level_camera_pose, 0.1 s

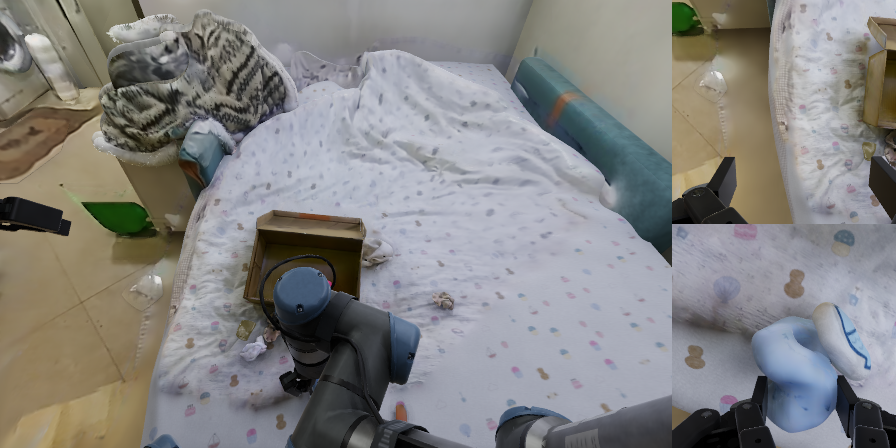R -28 667 208, 5 100 -4, 87 -3 50, 47. L -419 323 301, -3 87 50, 100 3 -1, 88. Camera 987, 0 72 69, 100 0 0
R493667302505600496587497550047 L395581325497587550600503499088

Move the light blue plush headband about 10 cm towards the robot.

R493669302505600497587497550007
